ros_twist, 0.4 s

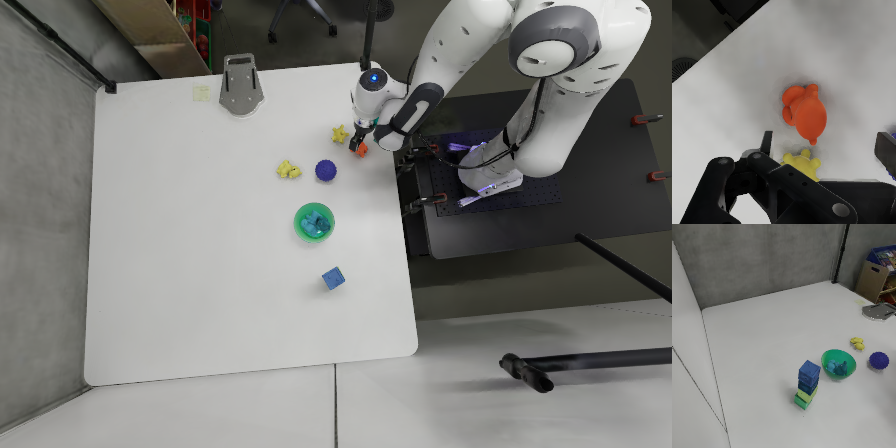R 391 -179 122, 0 0 -100, 62 78 0, 88. Camera 543 276 1131, -2 -15 -99, -99 12 0

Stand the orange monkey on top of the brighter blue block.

twist: {linear: {x: -0.001, y: -0.009, z: -0.074}, angular: {x: 0.00, y: 0.00, z: 0.01}}
gripper: {position: 0.072}
